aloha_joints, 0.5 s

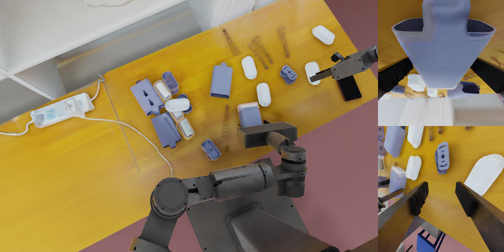R joints 108 -55 -73 -103 54 110 12, 425 -399 88, 20 49 -85, 17 -87 -46, 45. L joints 27 112 19 -57 -48 78 86, 364 -121 30, 42 -11 -90, 26 96 0, 95. Camera 303 173 868, 18 -9 -98, -41 -91 1
[0.467, 1.956, 0.337, -1.001, -0.840, 1.360, 1.506, 0.99, 1.883, -0.961, -1.282, -1.792, 0.949, 1.917, 0.216, 0.46]

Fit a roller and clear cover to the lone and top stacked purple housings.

[0.420, 1.958, 0.292, -1.048, -0.863, 1.419, 1.506, 0.97, 1.883, -0.961, -1.282, -1.792, 0.949, 1.917, 0.216, 0.45]
